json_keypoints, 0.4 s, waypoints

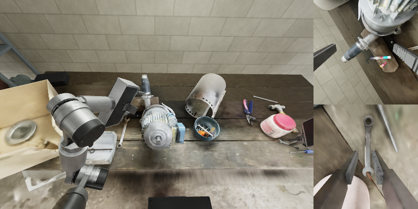R 422 -586 25, 0 1 -100, -87 49 1, 22. L 522 282 276, 58 -33 -74, -55 52 -66, 92. Camera 204 208 701, 59 -2 -81, -1 -100 2
{"right": {"points": [422.8, -586.3, 144.5, 440.7, -595.8, 24.4, 404.0, -575.2, 24.7]}, "left": {"points": [452.2, 321.6, 365.3, 491.4, 310.9, 239.3, 552.7, 253.1, 313.0]}}

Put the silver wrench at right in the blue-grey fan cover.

{"right": {"points": [422.4, -585.8, 131.4, 439.8, -595.2, 11.3, 404.2, -574.8, 11.5]}, "left": {"points": [452.2, 321.7, 365.3, 491.5, 310.8, 239.4, 552.6, 253.2, 312.9]}}
